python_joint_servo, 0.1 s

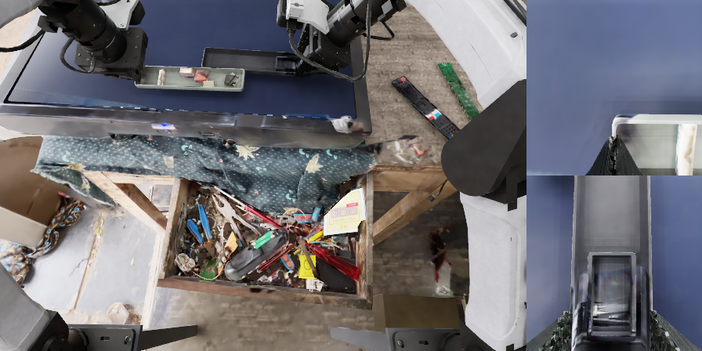R joints 18 138 141 -73 -27 -65, 482 -65 152, 14 53 -84, 99 -6 12, 47. L joints -9 116 108 -64 0 -7, 453 239 146, 30 -4 -95, -6 -100 3, 2. Camera 53 2 552, 43 0 -90, 1 -100 0
right.servo_j([0.319, 2.411, 2.462, -1.276, -0.478, -1.142])
right.gripper.move(0.047)
left.servo_j([-0.159, 2.019, 1.879, -1.123, -0.005, -0.116])
left.gripper.move(0.002)

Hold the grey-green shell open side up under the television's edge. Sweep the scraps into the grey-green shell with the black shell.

right.servo_j([0.311, 2.448, 2.447, -1.300, -0.504, -1.162])
right.gripper.move(0.003)
left.servo_j([-0.149, 2.027, 1.853, -1.210, -0.008, -0.097])
left.gripper.move(0.000)
